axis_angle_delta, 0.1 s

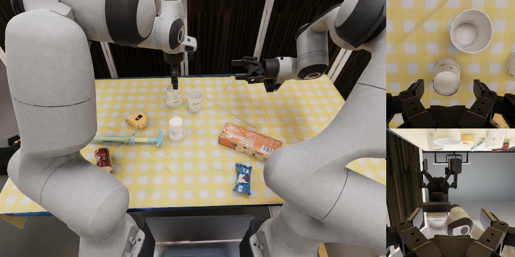R 557 -129 213, -6 100 0, -100 -6 1, 85. L 590 108 127, 0 1 -100, -100 -6 0, 74. Camera -196 -2 739, 65 3 -76, 4 -100 -1

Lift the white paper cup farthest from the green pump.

right position: 0.0 0.0 0.0; rotation: 0.70 0.19 0.69 0.1; gripper: 8.5
left position: 0.2 0.5 0.1; rotation: -0.02 0.86 -0.50 0.3; gripper: 7.4
